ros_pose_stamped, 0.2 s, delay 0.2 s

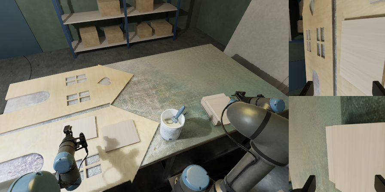R 342 -907 194, 71 -7 -70, -69 12 -72, 87. L 484 213 182, 84 0 -55, -55 -1 -84, 88. Camera -119 -40 1016, 65 -24 -72, -35 -94 0
right_pose: {position: {x: 0.3416, y: -0.9072, z: 0.1936}, orientation: {x: -0.600, y: 0.699, z: -0.283, w: 0.268}}
right_gripper: {position: 0.0869}
left_pose: {position: {x: 0.4837, y: 0.2129, z: 0.1818}, orientation: {x: -0.624, y: 0.619, z: -0.338, w: 0.335}}
left_gripper: {position: 0.0876}

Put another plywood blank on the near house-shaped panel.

right_pose: {position: {x: 0.2534, y: -0.8927, z: 0.1718}, orientation: {x: -0.557, y: 0.644, z: -0.387, w: 0.355}}
right_gripper: {position: 0.0876}
left_pose: {position: {x: 0.4837, y: 0.2129, z: 0.1818}, orientation: {x: -0.625, y: 0.618, z: -0.339, w: 0.335}}
left_gripper: {position: 0.0872}
